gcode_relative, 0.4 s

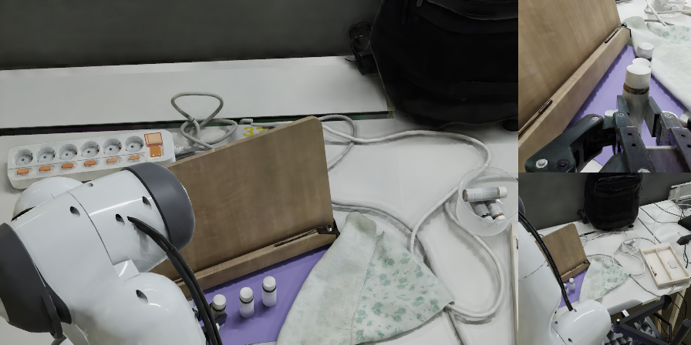R 377 -8 65, 61 -71 -34, -75 -66 1, 22. Camera -204 -44 1365, 55 -3 -83, -6 -100 0

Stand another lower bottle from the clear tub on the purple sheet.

G91 G1 X2.1 Y0.0 Z-12.6 A0.0 B0.0 C0.0 S0.4
